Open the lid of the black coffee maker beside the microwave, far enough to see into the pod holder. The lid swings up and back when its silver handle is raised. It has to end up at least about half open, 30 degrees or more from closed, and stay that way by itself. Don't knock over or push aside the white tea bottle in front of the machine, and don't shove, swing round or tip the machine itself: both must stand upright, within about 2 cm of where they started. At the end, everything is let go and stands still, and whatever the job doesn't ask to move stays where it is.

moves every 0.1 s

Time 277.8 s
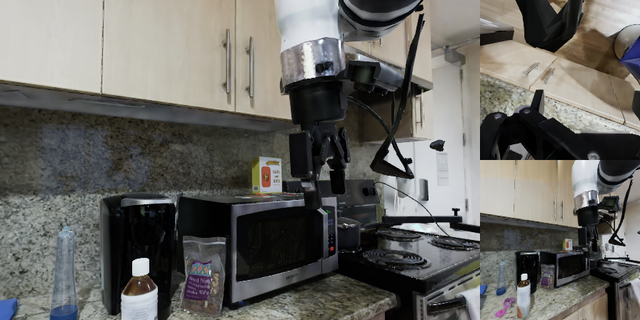C498 R530513353512599510436516425087e639450319

R493499505502500502460
R486499511504501505460
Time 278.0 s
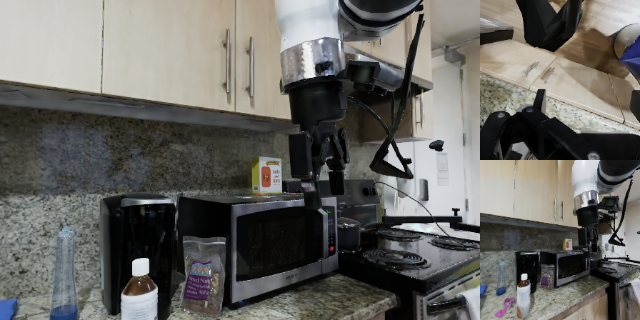C498 R529513353511599511436515425079e639450319

R473498521508502509460
R464498531511503512460
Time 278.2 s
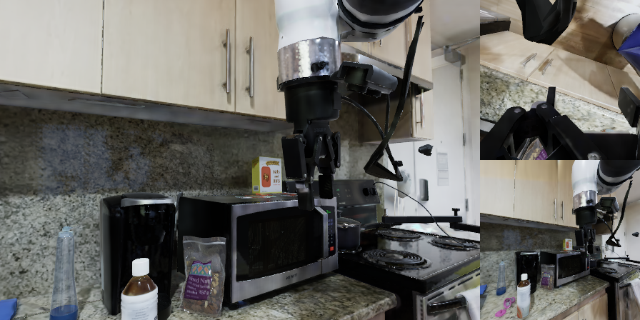C498 R525513356506599514435514425060e638450320

R455497540514504514460
R450497545516505516460
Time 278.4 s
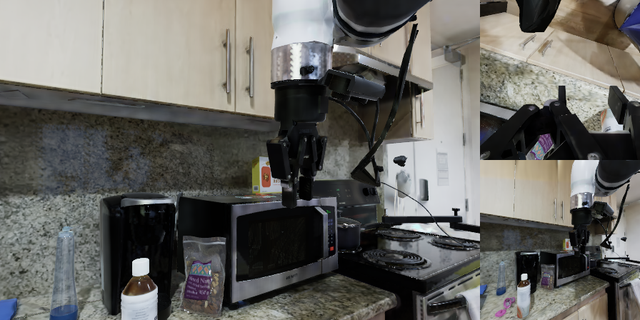C498 R518512361498598521433514427041e637450320

R446497547517505517460
R444497547517505518463
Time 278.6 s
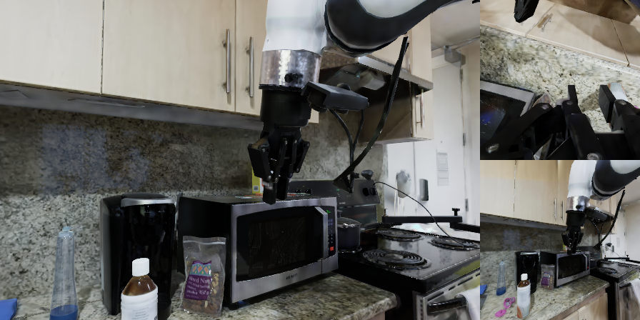C498 R510511368489595529430513430022e634449321

R444496547517505518473
R444496547517505518482
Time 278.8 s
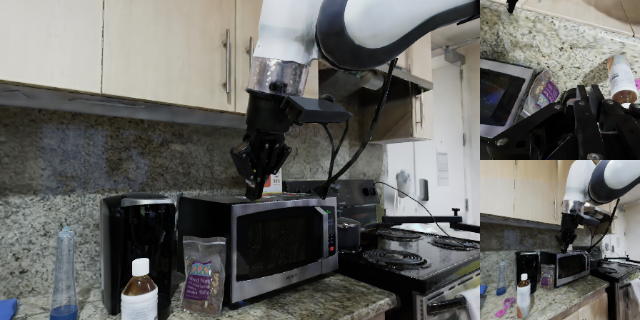C498 R503511373483592535428513432008e632449322

R444496547517505518491
R443496546517505518500
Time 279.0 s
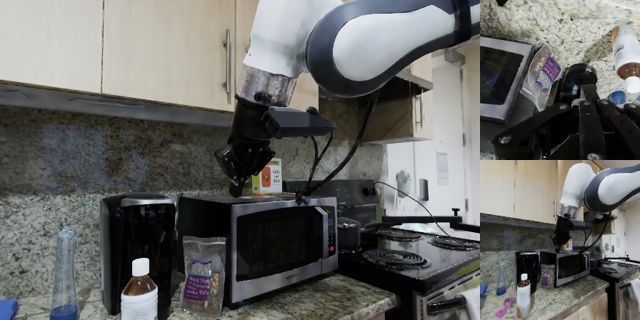C498 R493510382473585546425511435000e628449324

R442495546516505519500
R441494546516505519500
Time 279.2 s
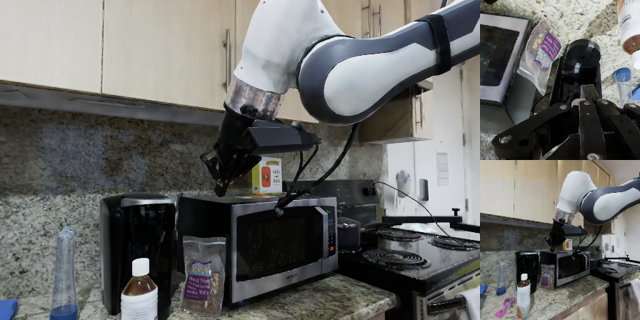C498 R486510388466577554422510438000e623450326

R438492547516505520500
R436491547515504520500
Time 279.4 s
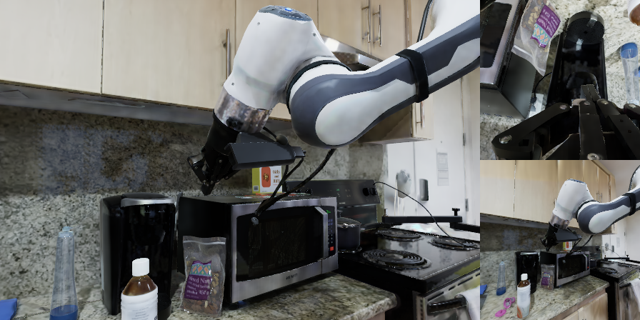C498 R480509393462571560421508440000e620450329

R439491544514504519500
R442492541512503517500
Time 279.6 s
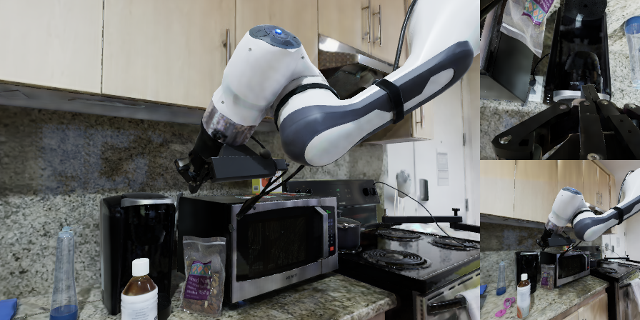C498 R471509401456560567419505442000e613452334

R451492533509502514500
R458492527507502512500
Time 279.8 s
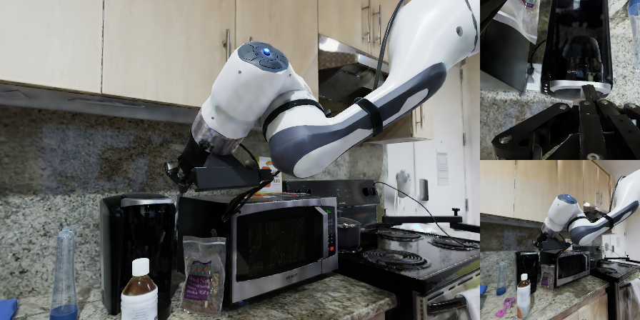C498 R465509405454554570418503444000e608453338

R471491518505501508500
R480492511503500506500
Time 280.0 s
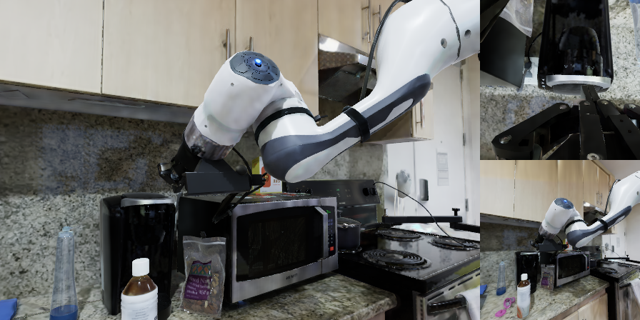C498 R461509408452551572417501444000e605455340

R488492506502500504500
R491492504
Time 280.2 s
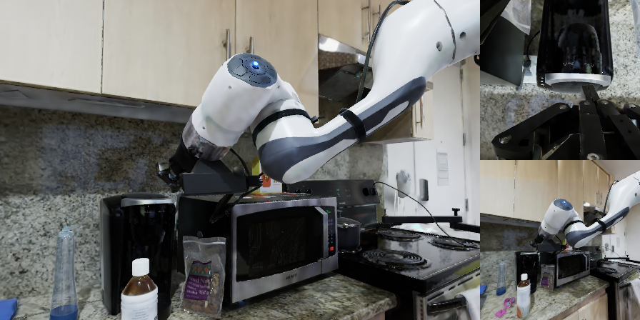C498 R460508408452550572417500444000e605455341

R493493503
R493494502
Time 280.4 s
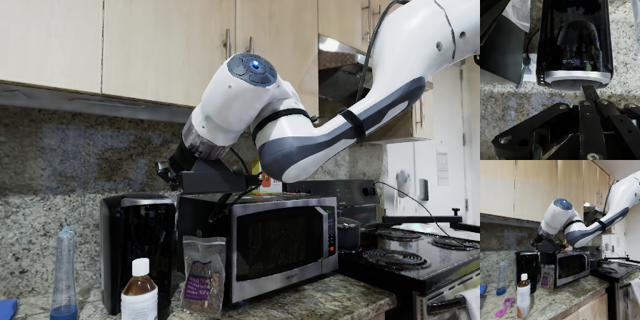C498 R460507409452549572417500444000e604455341

R494496502
R495498501
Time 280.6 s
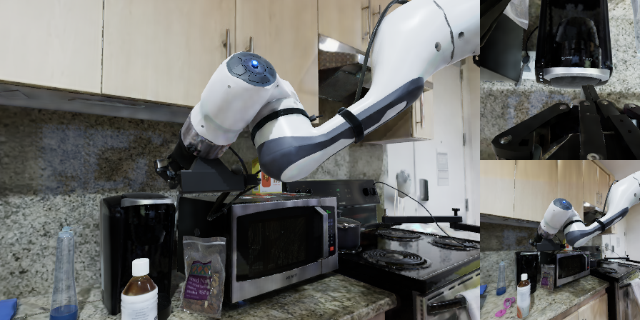C498 R459507409451548573417500444000e604455341

R497500501
hold
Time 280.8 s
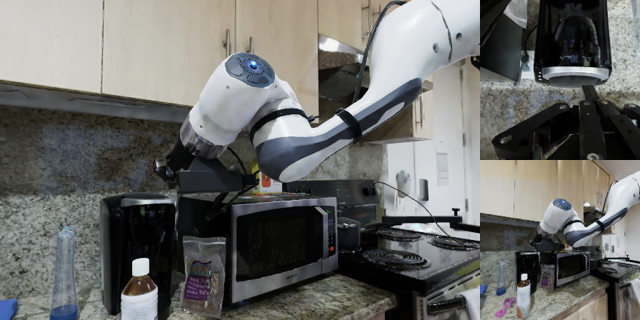C498 R458507409451548573417499444000e604455342

hold
hold
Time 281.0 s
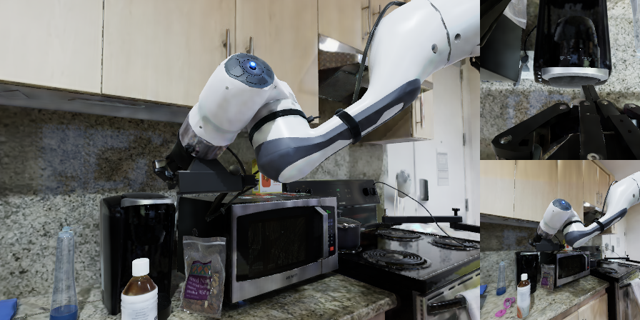C498 R458507409451548572417499444000e603455342

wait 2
R497508506
R493518511501500501500
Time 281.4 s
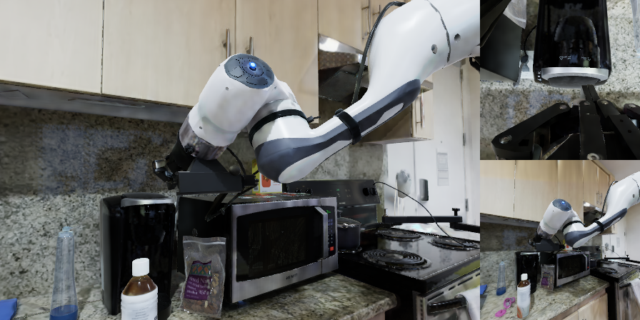C498 R458507409451548573417500444000e603456342

R488528519502499501500
R483536525503499502500
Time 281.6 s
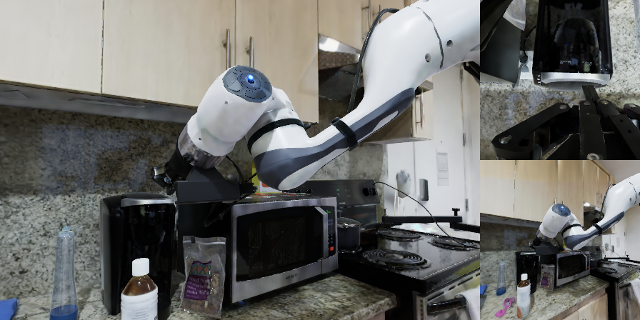C498 R457510411450547573417500444000e602456343

R485530522
R482529524502499502500
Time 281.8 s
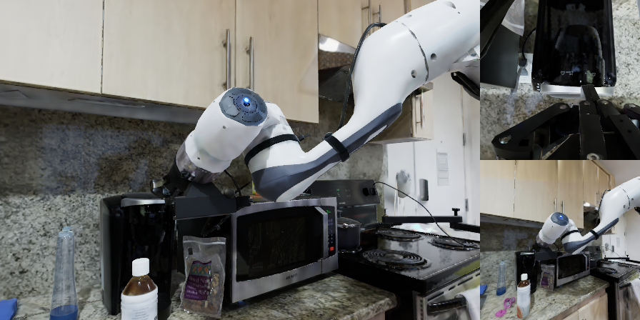C498 R455517415450545574417500444000e598459347

R479526525502499503500
R482519521502499502500
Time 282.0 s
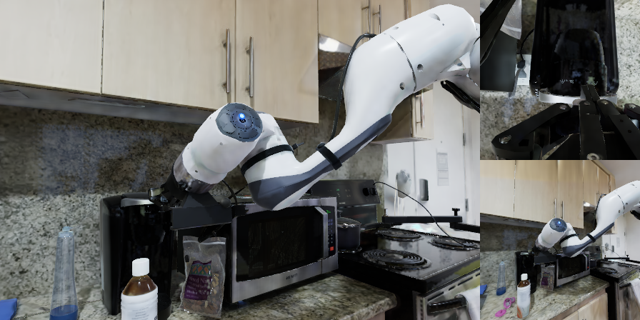C498 R453521418449543574418500443000e595461349

R482518521502499502500
R481515521502499502500
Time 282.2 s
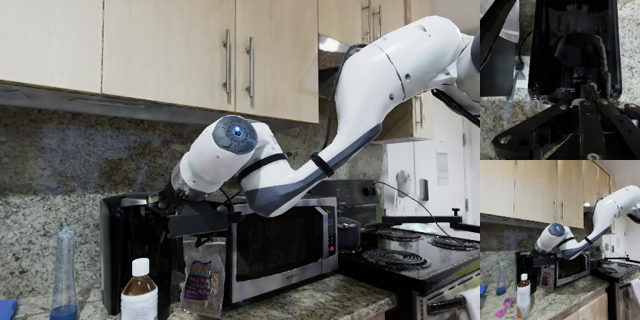C498 R451524422448543574418500443000e592463352

R481510520
R482507519
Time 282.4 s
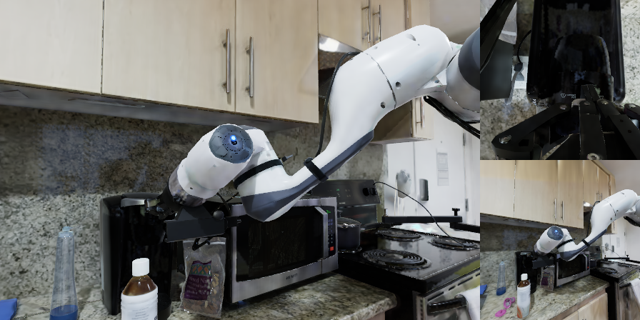C498 R449525424448542575418500443000e591465353

R484500515
R487495511
